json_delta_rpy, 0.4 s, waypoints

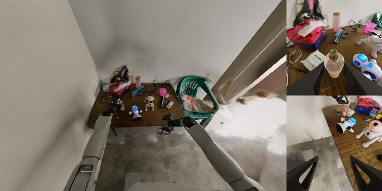R 493 -121 147, 22 79 -58, 96 -27 0, 89. L 722 301 140, 87 -32 -38, -34 -94 0, 46. Base. Camera 158 58 865, 69 -1 -73, 0 -100 1

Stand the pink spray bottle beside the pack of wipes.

{"right": {"position": {"x": -0.1, "y": 0.2, "z": -0.1}, "rotation": {"roll": 0.1, "pitch": 0.0, "yaw": 0.0}, "grip": 1.00}, "left": {"position": {"x": -1.1, "y": -1.3, "z": -19.1}, "rotation": {"roll": 0.2, "pitch": 0.2, "yaw": -0.3}, "grip": 0.37}, "base": {"forward": 0.0, "left": -0.2, "turn_left": 0.0}}
